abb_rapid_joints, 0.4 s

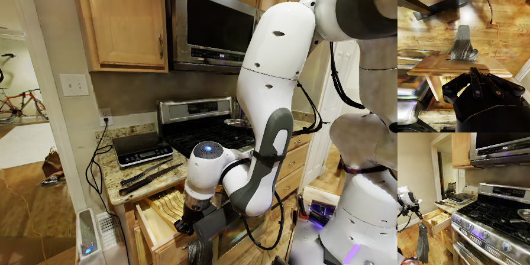R joints 52 24 -23 -146 -24 179 72, 421 222 -45, 22 -6 -97, 28 96 0, 0. Camera 151 541 450, 56 -76 -32, -80 -60 1
MoveAbsJ [52.0,24.0,-23.2,-146.5,-24.3,178.7,71.8], vmax, fine, tool0;
g_MoveTo 0.5;

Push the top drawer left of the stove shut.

MoveAbsJ [46.3,33.0,-23.7,-135.5,-24.0,179.7,68.7], vmax, fine, tool0;
g_MoveTo 0.0;
